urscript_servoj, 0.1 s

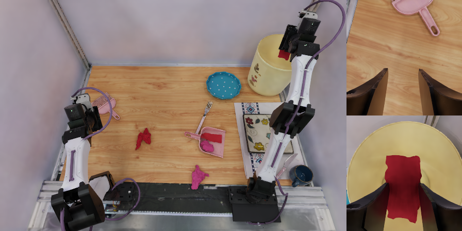R joints -16 132 148 -42 0 1, 595 -476 310, 86 -25 -45, -28 -96 -1, 44. L joints 20 55 39 -24 4 3, 271 390 148, 73 19 -66, 26 -97 0, 43. Camera -166 12 966, 51 3 -86, 2 -100 -2
servoj([-0.2784, 2.3101, 2.5908, -0.7358, 0.0007, 0.0194]) # right
rq_move(130) # right
servoj([0.3412, 0.9681, 0.6813, -0.4188, 0.0659, 0.0524]) # left
rq_move(132) # left

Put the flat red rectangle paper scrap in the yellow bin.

servoj([-0.2839, 2.2828, 2.5563, -0.6989, 0.0003, 0.0086]) # right
rq_move(145) # right
rq_move(135) # left
